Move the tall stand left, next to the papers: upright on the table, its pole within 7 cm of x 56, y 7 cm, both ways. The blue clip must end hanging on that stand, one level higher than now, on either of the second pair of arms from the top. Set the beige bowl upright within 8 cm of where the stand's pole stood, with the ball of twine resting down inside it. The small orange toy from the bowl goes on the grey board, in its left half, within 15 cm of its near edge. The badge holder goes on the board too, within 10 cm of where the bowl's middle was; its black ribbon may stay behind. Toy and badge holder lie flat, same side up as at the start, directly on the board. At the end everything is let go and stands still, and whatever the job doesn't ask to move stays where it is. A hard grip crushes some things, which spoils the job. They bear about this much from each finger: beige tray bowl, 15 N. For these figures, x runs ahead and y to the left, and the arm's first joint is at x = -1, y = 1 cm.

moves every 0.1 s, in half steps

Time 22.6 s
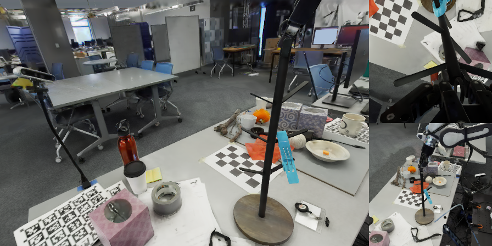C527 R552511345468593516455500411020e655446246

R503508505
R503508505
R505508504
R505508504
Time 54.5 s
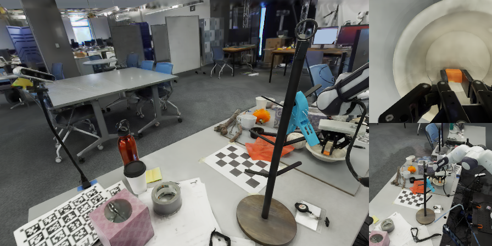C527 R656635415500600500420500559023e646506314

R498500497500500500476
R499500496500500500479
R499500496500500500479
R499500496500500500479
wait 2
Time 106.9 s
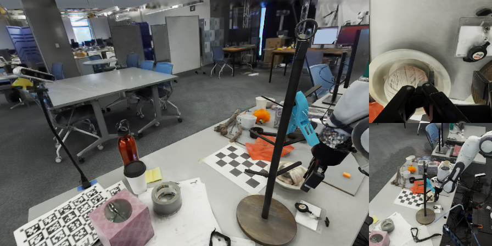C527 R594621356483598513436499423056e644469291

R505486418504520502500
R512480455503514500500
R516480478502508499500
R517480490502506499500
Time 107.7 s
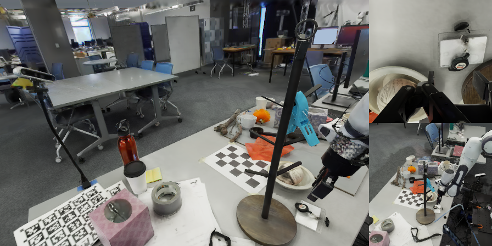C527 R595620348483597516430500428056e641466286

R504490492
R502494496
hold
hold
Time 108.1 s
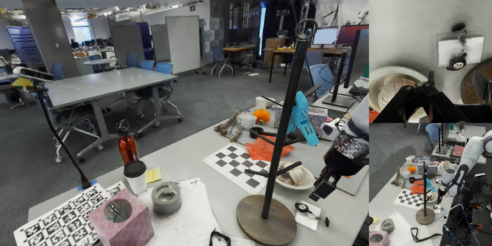C527 R595618347484597516430500429056e641465285

R501504502
R501504502
R501504502
hold
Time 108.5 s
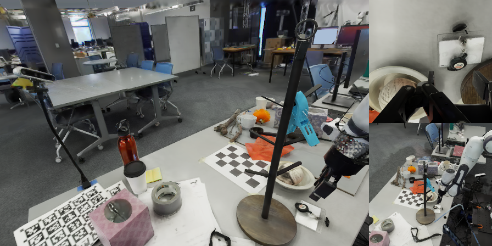C527 R595618347484597516430500428056e641465285

hold
hold
hold
hold
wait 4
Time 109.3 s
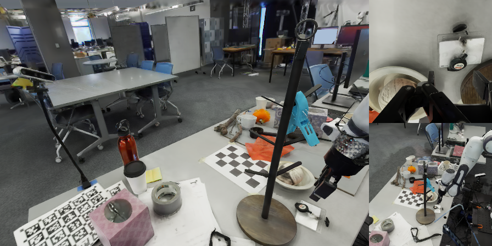C527 R595618347484597516430500428056e641465285

hold
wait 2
R498500504
R497500502
hold
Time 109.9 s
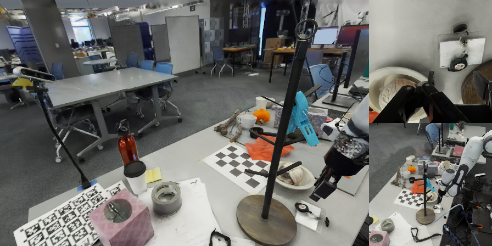C527 R595618347484597516430500428056e641465285

hold
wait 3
R485522496502502499492
R473544493504504499492
R464560494506506498493
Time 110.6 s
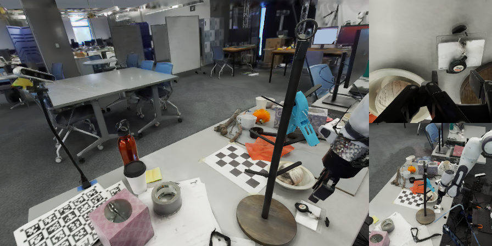C527 R594621347485598515431500428048e639467286

R459570497509508499500
R466564504508508501500
R474554511508508501500
R484542516507506503500
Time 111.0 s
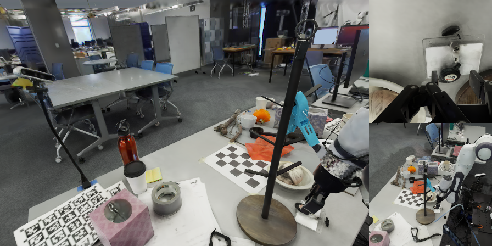C527 R590630345485598516430502428048e631473289

R491532519506506501500
R492518516506506501500
R492508513507506503500
R493500510507506503500
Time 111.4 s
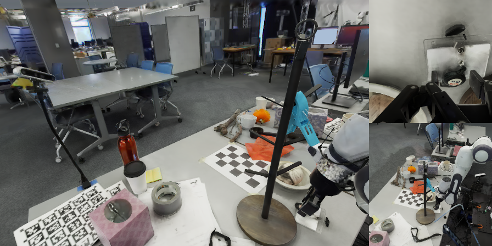C527 R589634346486598516430502428048e629477292

R495498506507506503500
R496498505506506501500
R496498505506506501500
R497498502504504502500
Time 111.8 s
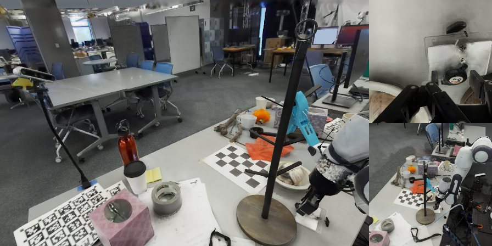C527 R589634347486597518429503429048e629477291

hold
hold
hold
R503498498
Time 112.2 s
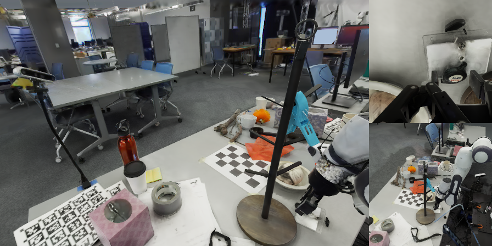C527 R588634347485597519428503430048e628477291

R502498496
R502498496
R502498496
hold
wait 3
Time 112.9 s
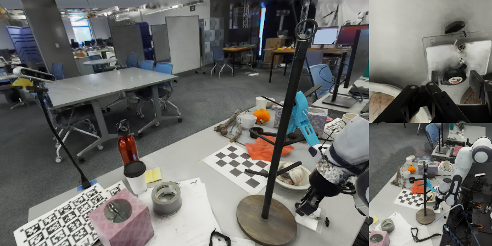C527 R589634347485597519428503430048e628477291

R500496500500500500460
R500496500500500500460
R500496500500500500460
R500496500500500500465
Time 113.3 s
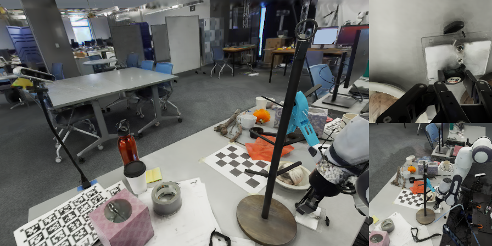C527 R588634347485597519429503430031e628477291

R500498500500500500469
R500498500500500500469
R501498502500500500469
R501498502
R502498499
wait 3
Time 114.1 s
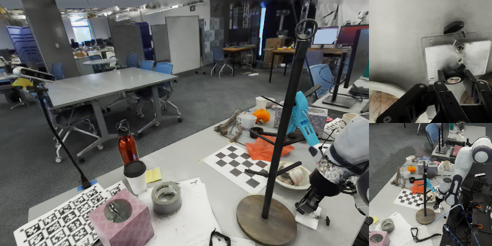C527 R589633347485597519429503430031e629477291

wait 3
R510484500
R520466500
R550462501500510500490
R573462499500518500490
R598474503499532498490
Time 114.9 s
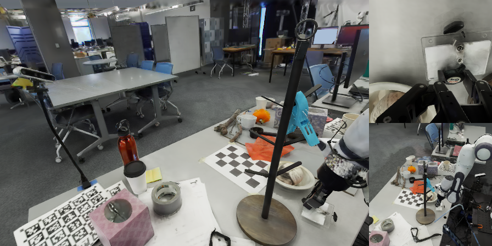C527 R595629348486597520425503434031e632473290

R613484510499540498490
R616492528500548500490
R611496541500552500490
R606498555501554502490
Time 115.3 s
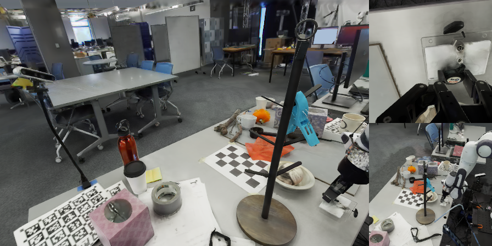C527 R613628352492597522412503453031e637471290

R601498563501556502490
R594498573501554502490
R587500583500554500490
R561504599498546501490
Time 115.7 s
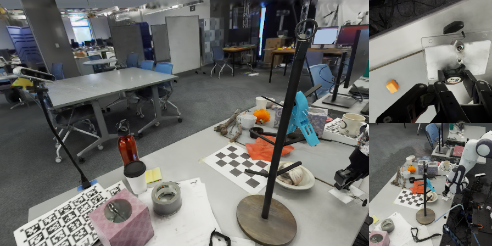C527 R629626362498597525402504479031e641471292

R539510612497538500490
R509516626497528500490
R492522633497520500490
R482526636497516500490
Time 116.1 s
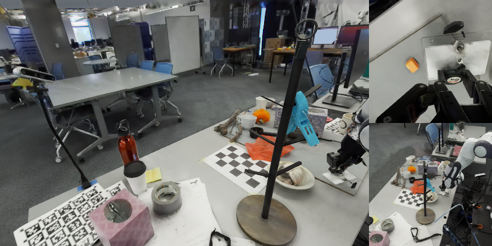C527 R634624378501597525400503493031e641474295

R476530638497514500490
R490532637497512500490
R502532636497512500490
R530532624497508500490
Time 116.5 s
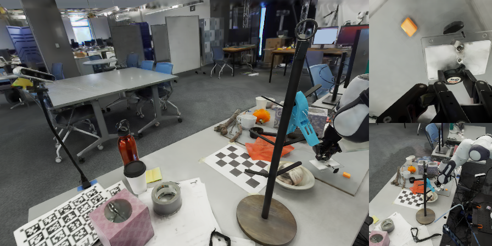C527 R635624396503597525400503499031e640481300

R553532615497506500490
R571532599
R581530589
R562538569
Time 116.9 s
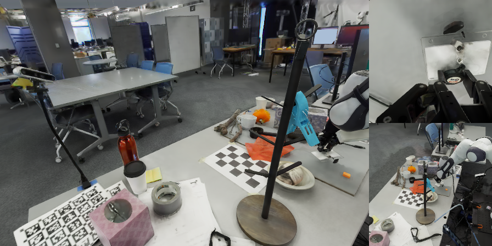C527 R647625409505597525400504504031e644488306

R536546553497494502490
R504552534497492502490
R484556522497492502490
R476546515497492502490
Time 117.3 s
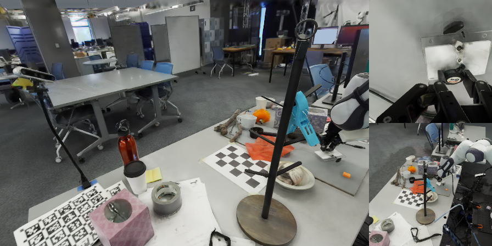C527 R653628413505597525400504504031e647492309

R477536512497492502490
R479526512497494502490
R482520513497494502490
R483520510497494502490
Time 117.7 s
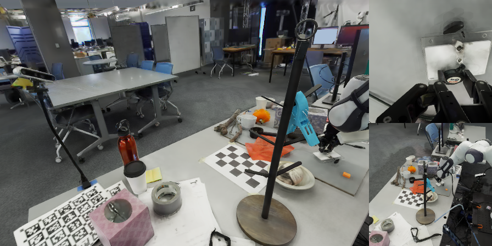C527 R652630413505597525400504504031e647493310

R484520509497494502490
R486520508497494502490
R491516504
R495510503
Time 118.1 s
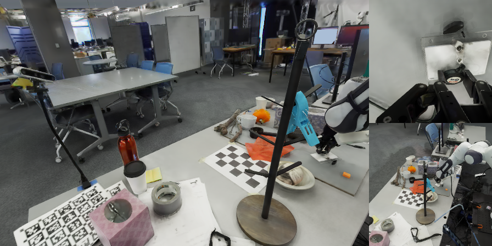C527 R650632414504597524400504501031e647496311

hold
hold
hold
hold
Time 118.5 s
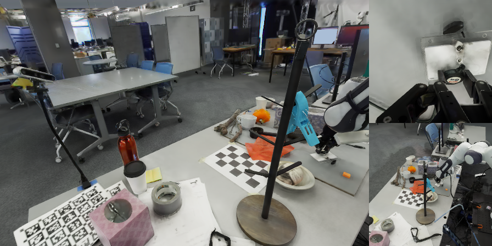C527 R650632415503597524400503501031e647496311

hold
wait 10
R500498497500502500525
R500498497500502500525
R500498497500500500525
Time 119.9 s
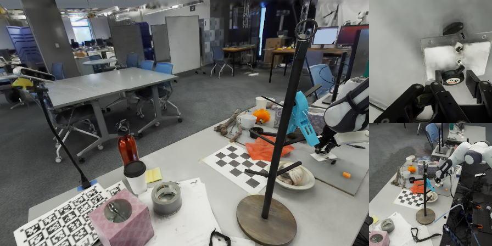C527 R650633414503597523400503501043e647496311

R502498499500500500518
R501496502502500499508
R502494503
R501494504
R501494504
R501494504
R501494504
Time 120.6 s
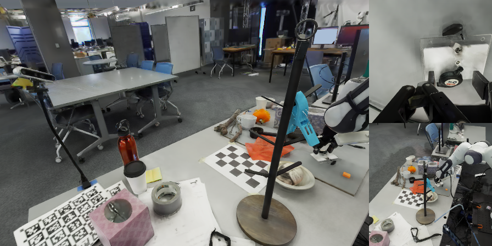C527 R650633414503597523400503501056e647496311

R501496502
R501496502
R501476494
R499454488
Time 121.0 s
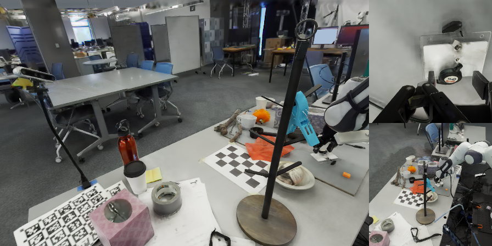C527 R650631415503597524400503501056e647495310

R500420486500500500511
R499392481499500498511
R501374477497500500530
R502366472494500499521
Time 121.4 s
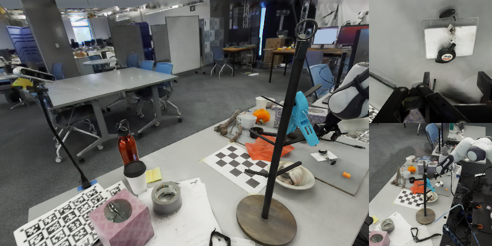C527 R649617416503596527400502501072e647486306

R503384470493500497520
R503408470493500497510
R503448473493502497500
R503480476493502497500
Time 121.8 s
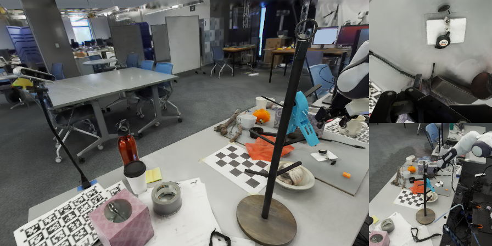C527 R649602414502596527400502500087e648477300

R503500480493502497500
R504508485493502497500
R505506489495502496500
R504504492495502496500
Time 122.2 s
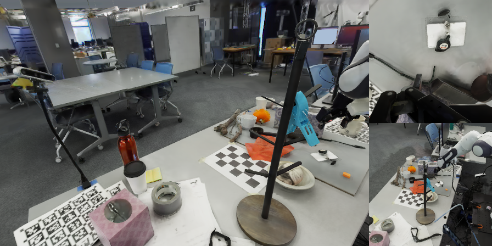C527 R649602413503597525400503501087e648476299

R503502493
hold
hold
hold
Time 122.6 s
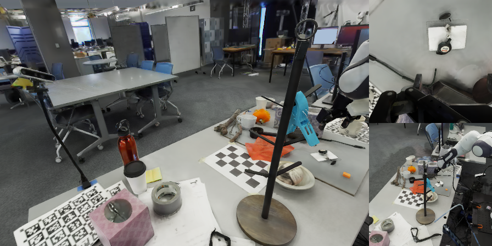C527 R650603412504597524400504501087e648476299

hold
R500498503
R500498503
R500498503
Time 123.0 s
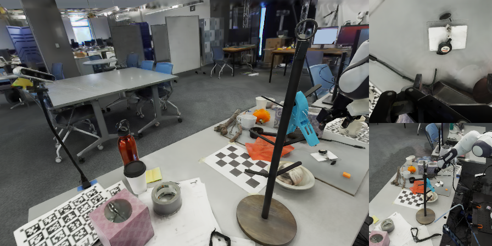C527 R650603412504597524400504501087e648476299

hold
hold
hold
hold
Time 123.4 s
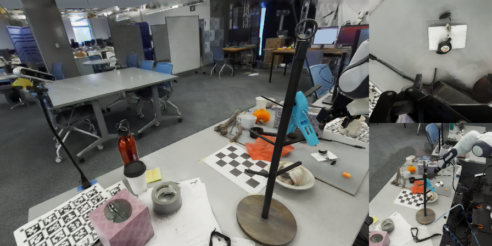C527 R650603412504597524400504501087e648476299

hold
hold
hold
hold
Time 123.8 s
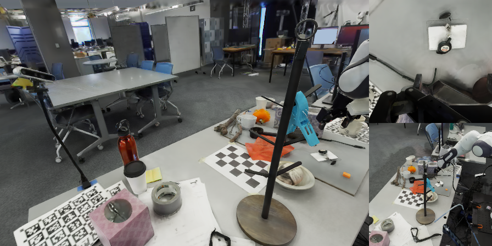C527 R650602412504597524400504501087e648476299

done
